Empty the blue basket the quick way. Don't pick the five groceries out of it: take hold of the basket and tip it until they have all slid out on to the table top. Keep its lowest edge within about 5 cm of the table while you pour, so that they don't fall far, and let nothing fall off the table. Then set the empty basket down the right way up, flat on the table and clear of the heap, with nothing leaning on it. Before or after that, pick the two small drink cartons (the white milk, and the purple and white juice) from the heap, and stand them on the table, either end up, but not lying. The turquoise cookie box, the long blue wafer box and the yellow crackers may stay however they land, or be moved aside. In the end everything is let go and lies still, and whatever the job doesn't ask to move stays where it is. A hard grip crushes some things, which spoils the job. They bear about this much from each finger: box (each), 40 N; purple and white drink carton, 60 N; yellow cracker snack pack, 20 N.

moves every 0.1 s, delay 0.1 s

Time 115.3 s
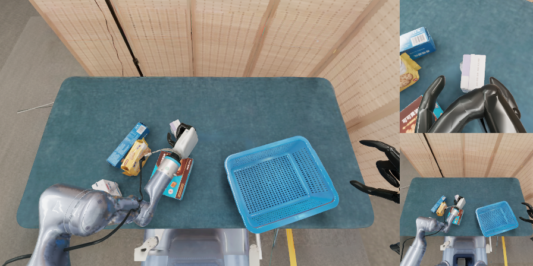C568 R593600271435561545486432572100e609549188 L475653314458572555582505556063e451576246

L464471497495496494508
L455475498494495493508
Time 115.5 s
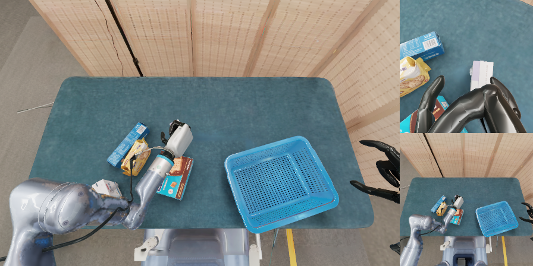C568 R593600271435561545486432572100e609549188 L470646313460576552581503558065e447568248

L446483499493494493513
L446487499493495493511
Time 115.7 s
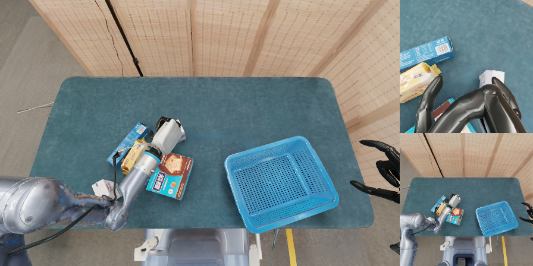C568 R593600271435561545486432572100e609549188 L460641313463580547579501561070e440561248

L448492499493495494514
L453493499494496495511
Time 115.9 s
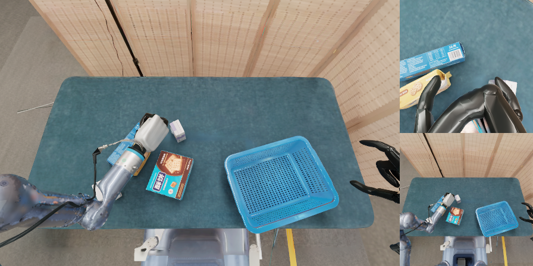C568 R593600271435561545486432572100e609549188 L450639313466584542577500564078e432555248

L463495498495497496510
L469497498495497497508
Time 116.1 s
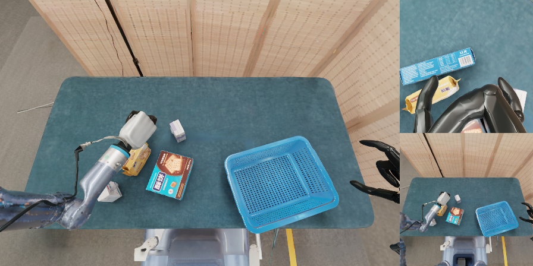C568 R593600271435561545486432572100e609549188 L441637313468587538575499566084e426552246

L484500499497498498505
L494501500e492498497
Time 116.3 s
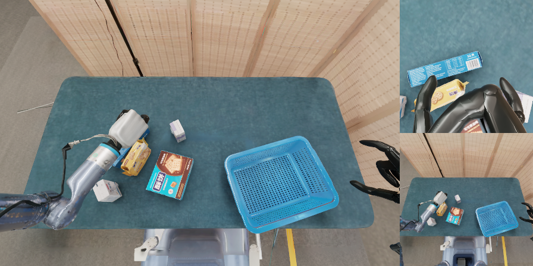C568 R593600271435561545486432572100e609549188 L436636312469589535574499567087e423549245

L501502499e495500499
hold
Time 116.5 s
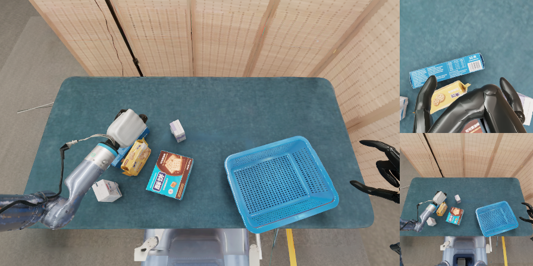C568 R593600271435561545486432572100e609549188 L435636312469589535574500567087e422549245

hold
hold
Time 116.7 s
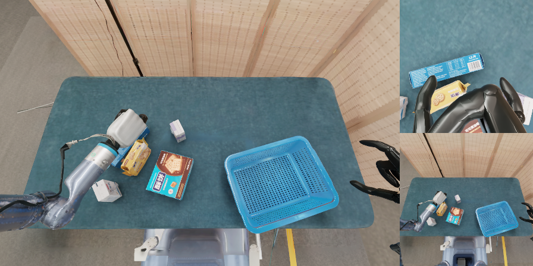C568 R593600271435561545486432572100e609549188 L435636312469589535574499567087e422549245

hold
hold
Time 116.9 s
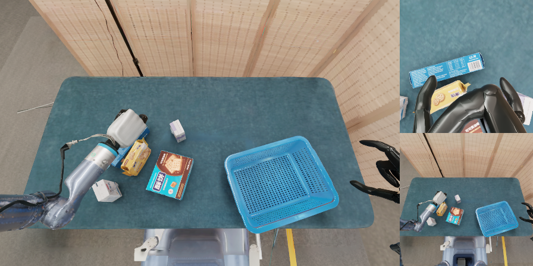C568 R593600271435561545486432572100e609549188 L435636312469589534574500567087e422549245

hold
hold
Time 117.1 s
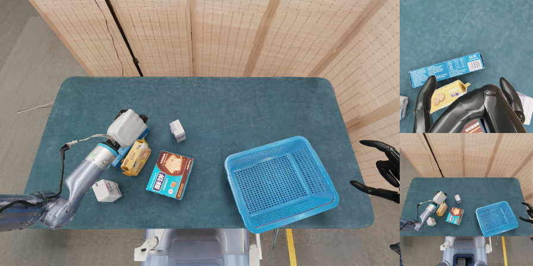C568 R593600271435561545486432572100e609549188 L435637312469589534574500567087e422549245

hold
hold
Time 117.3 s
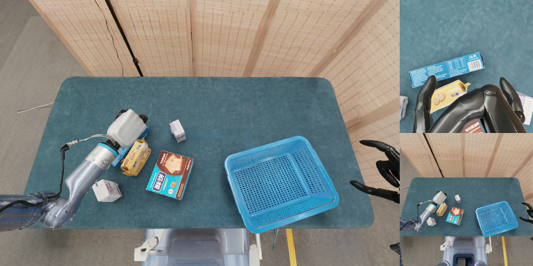C568 R593600271435561545486432572100e609549188 L435637312469589534574500567087e422549244

hold
hold
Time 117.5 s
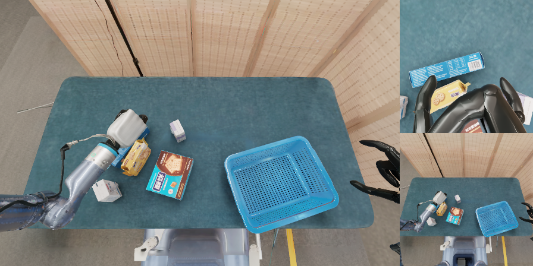C568 R593600271435561545486432572100e609549188 L435637312469589534574500567087e422549244

hold
hold
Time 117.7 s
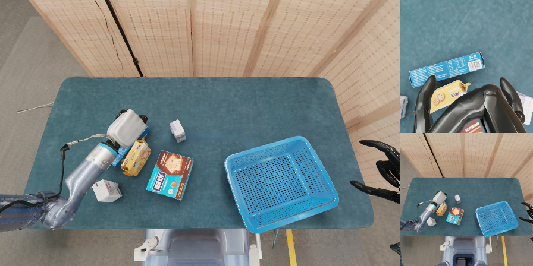C568 R593600271435561545486432572100e609549188 L435637312469589534574500567087e422549244

done
